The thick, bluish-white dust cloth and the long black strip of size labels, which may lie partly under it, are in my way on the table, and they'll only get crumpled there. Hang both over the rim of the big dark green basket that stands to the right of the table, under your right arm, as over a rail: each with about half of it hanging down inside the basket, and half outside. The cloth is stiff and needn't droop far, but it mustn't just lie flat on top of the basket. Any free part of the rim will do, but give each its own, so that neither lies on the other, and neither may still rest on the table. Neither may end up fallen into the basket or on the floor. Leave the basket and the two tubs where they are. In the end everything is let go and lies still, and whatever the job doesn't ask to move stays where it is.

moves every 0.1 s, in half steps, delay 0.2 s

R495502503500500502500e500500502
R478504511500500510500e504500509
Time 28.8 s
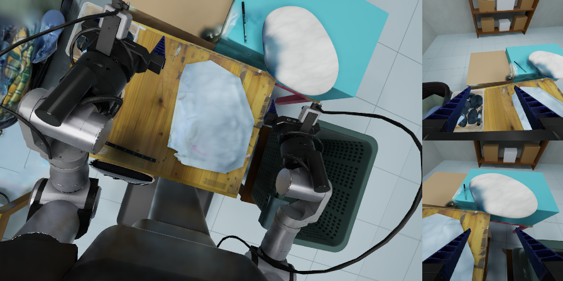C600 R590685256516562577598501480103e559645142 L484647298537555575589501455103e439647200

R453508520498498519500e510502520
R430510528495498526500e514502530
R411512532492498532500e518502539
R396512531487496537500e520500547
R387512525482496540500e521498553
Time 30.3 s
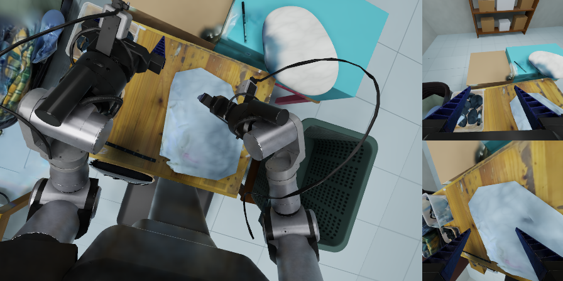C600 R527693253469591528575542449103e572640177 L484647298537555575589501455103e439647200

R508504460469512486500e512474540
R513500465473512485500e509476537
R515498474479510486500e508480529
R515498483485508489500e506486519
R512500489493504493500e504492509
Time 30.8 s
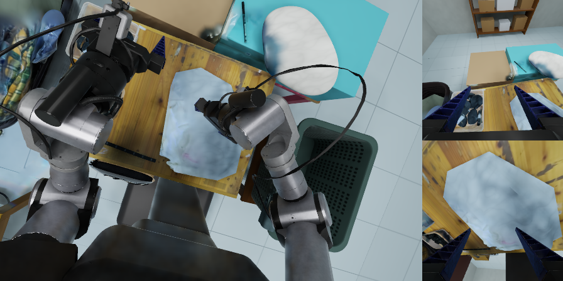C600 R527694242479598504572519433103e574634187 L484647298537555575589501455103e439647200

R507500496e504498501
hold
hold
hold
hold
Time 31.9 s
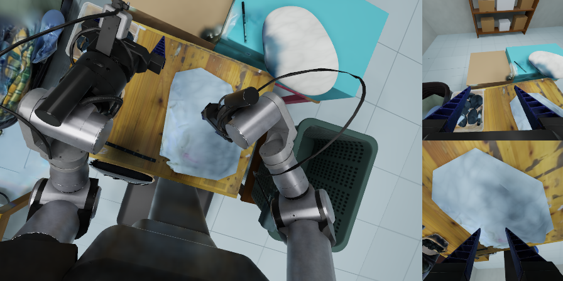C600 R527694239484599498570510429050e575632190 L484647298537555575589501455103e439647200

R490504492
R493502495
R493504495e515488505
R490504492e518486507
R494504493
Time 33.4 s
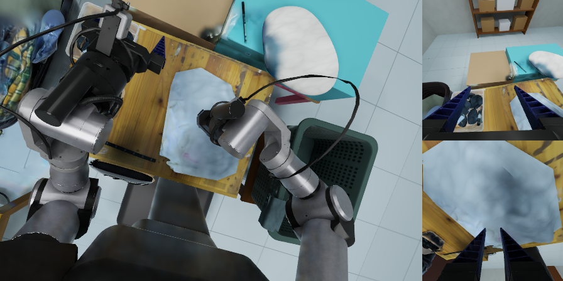C600 R523698234484599498571510431034e581627192 L484647298537555575589501455103e439647200

R495510497
R493508495e503496504
R496510499e503494505
R500512500
R500510500
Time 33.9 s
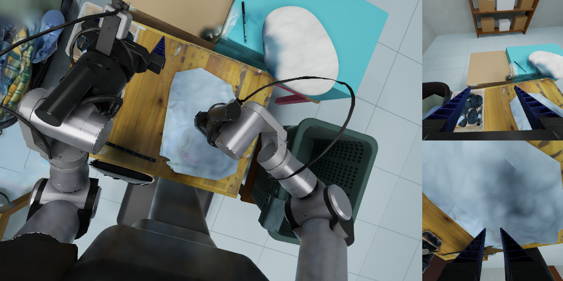C600 R522699234484599498571511431034e581627192 L484647298537555575589501455103e439647200

R502512500
R502514498
R500512498
R500500500
R500500500
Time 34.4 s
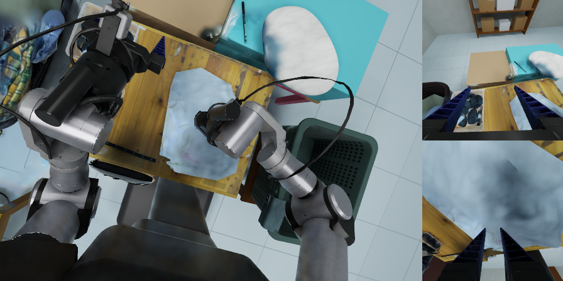C600 R522701234483599498571511431034e581627192 L484647298537555575589501455103e439647200

hold
hold
R500502500500500500466
R500502500500500500466
R498502500500500500481
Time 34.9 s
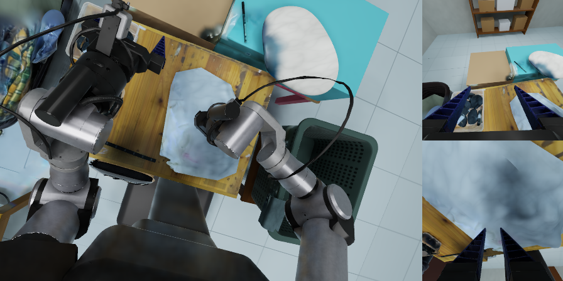C600 R522701234484599498571510431027e581627192 L484647298537555575589501455103e439647200

R498500500500500500492
R498500500500500500492
R500500500500500502492
hold
hold
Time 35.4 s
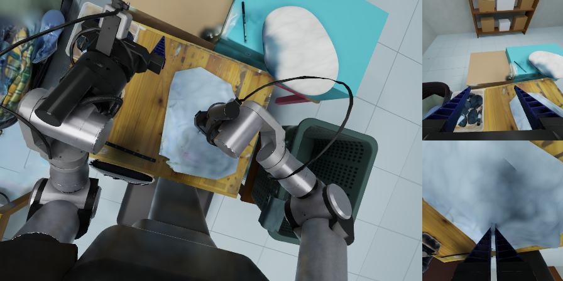C600 R522702234484599498571510431010e581627193 L484647298537555575589501455103e439647200

hold
hold
R500460500
R500422498
R499402504
R503402504
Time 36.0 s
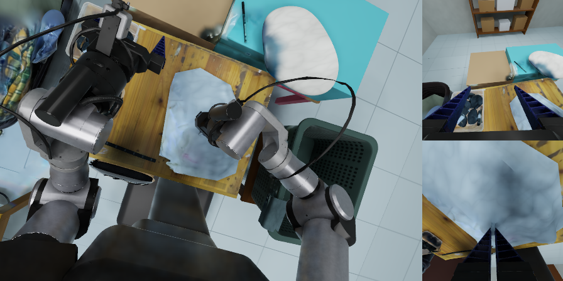C600 R522697233483599497571510430010e582625193 L484647298537555575589501455103e439647200

R516400499504498499492e536444527
R527396492504500497492e546430527
R543398489503498495492
R550398484503498495492
R561406478
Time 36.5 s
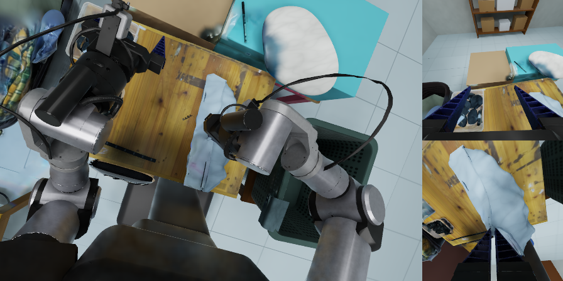C600 R527671231485599497571509430010e591613198 L484647298537555575589501455103e439647200

R568414474504500497492e567418480
R570444474501500496492e567418470
R567468478503500493492
R562480471
R539486482e534456467
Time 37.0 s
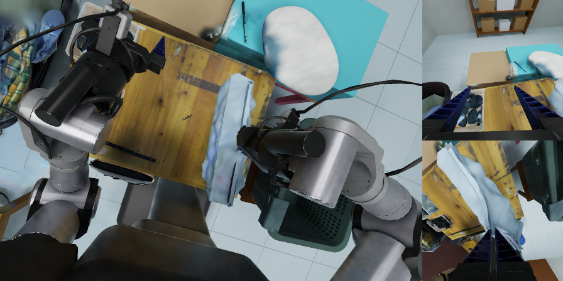C600 R543652224488599498571507430010e605597193 L484647298537555575589501455103e439647200

R541494481e535450460
R556498476501500496492
R565500470
R541498481
R543500481500500498492e520460457
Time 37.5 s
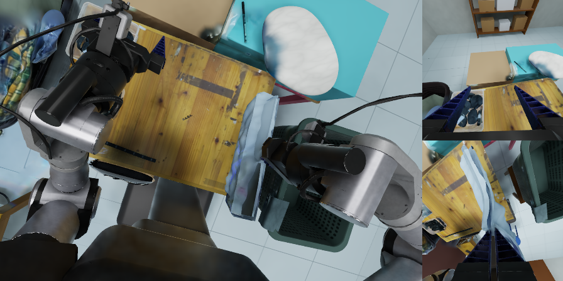C600 R557650218490600498572505430010e614588181 L484647298537555575589501455103e439647200

R554500475e521450443
R567498470501502496492
R543500479
R543500481500500498492
R554498475500500498492
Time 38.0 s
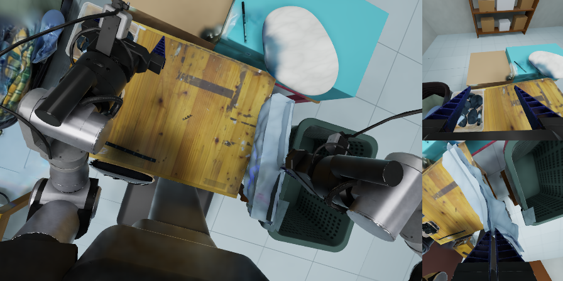C600 R571650211492600498571504430009e620578166 L484647298537555575589501455103e439647200

R566498472499502496492
R545500483
R545500483502502498492
R556498476
R567498470499502496492
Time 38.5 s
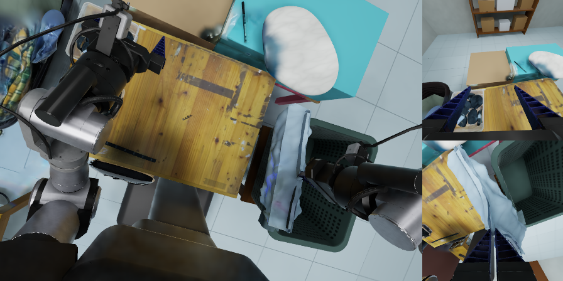C600 R583650206494600498572503431009e620570155 L484647298537555575589501455103e439647200

R545500481
R545500481
R558500474500502498492
R571500469499504494492
R545500481
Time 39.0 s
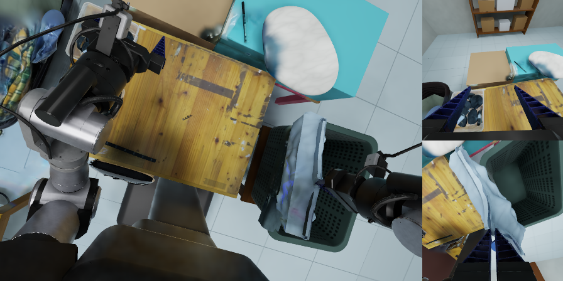C600 R597650199496600498572502431009e618560145 L484647298537555575589501455103e439647200

R545500481
R558500476502500498492
R571500469501502494492
R547500478
R547498480
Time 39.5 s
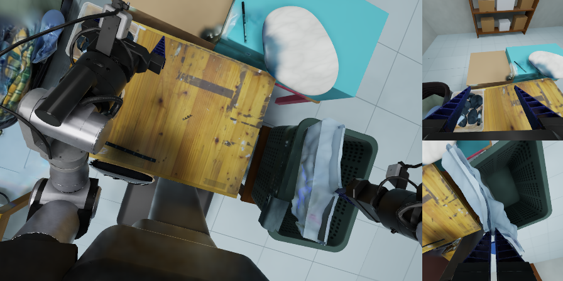C600 R611650193499600498572500431009e614551140 L484647298537555575589501455103e439647200

R558498476500502498492
R571498469
R547500480
R549500480499502496492
R558500476
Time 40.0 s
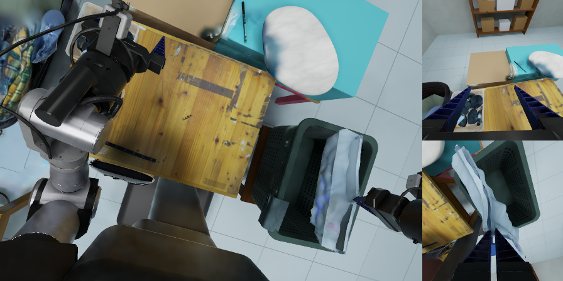C600 R625650187500600497572498430009e612547138 L484647298537555575589501455103e439647200

R569498470501502496492
R549498480
R549498478499504496492
R560498476
R569500470499502496492
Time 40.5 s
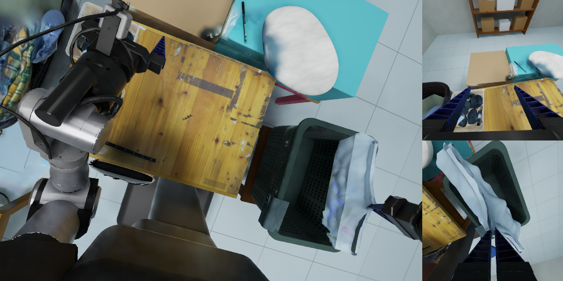C600 R638650181502600498571497430009e611546137 L484647298537555575589501455103e439647200

R547500480
R545500481
R556500476502500498492
R569500470
R547500480499502496492
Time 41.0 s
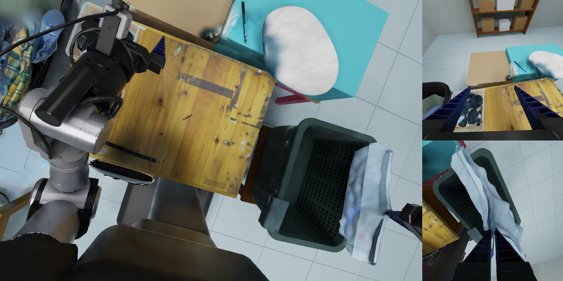C600 R651650175504600497571495430009e612548138 L484647298537555575589501455103e439647200

R547500478
R558500474499500496492
R567500470
R547500480
R540498484502504498492
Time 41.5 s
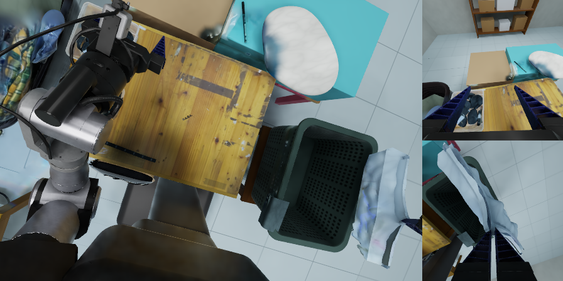C600 R664650169507600497571493430009e614552139 L484647298537555575589501455103e439647200

R538498486
R536498487
R529498492
R525498493501500496492
R519498494
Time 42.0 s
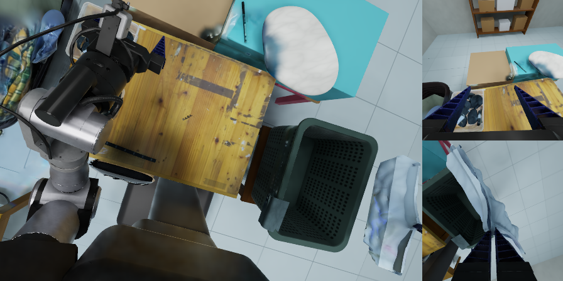C600 R675650164508600497570492429009e617559141 L484647298537555575589501455103e439647200

R515498493
R513500495
R514500497
R514498497
R514498497
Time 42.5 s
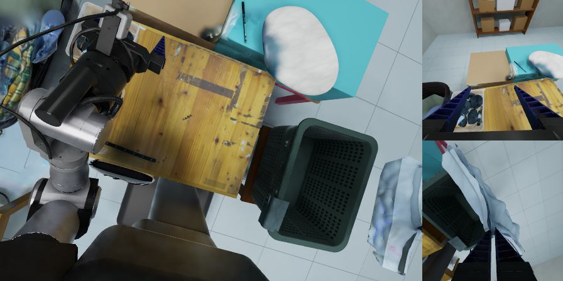C600 R679650162509600497570492429009e618562142 L484647298537555575589501455103e439647200

R510498500
R504498501
hold
hold
hold
